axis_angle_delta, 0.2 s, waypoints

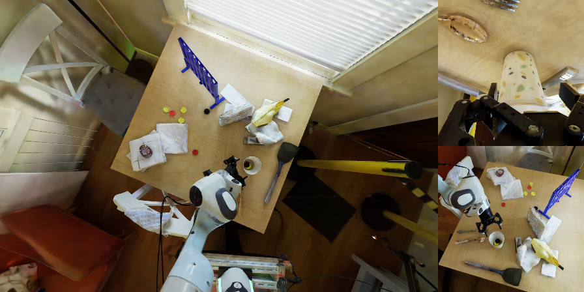R 573 5 89, 27 -55 -79, 89 45 -1, 88. Camera 618 122 962, 6 1 -100, 7 -100 0

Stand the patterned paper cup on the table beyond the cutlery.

position: -2.2 3.2 4.7; rotation: 0.93 0.36 -0.10 4.7
